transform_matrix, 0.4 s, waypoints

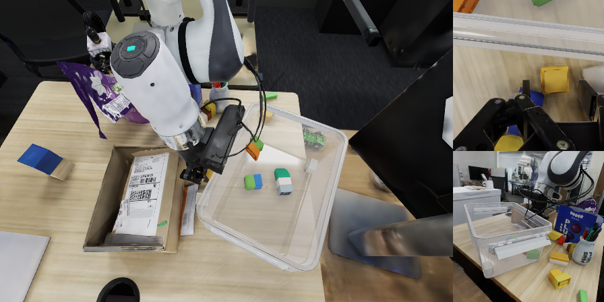R 545 153 44, 7 21 -98, 94 -35 -1, 55. Camera 753 194 554, -46 1 -89, 1 100 1
matrix: 0.340 0.938 0.070 0.545 0.914 -0.347 0.210 0.153 0.221 -0.008 -0.975 0.044; gripper: 0.055

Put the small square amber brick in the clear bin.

matrix: 0.349 0.934 0.080 0.551 0.910 -0.358 0.210 0.158 0.224 -0.001 -0.974 0.048
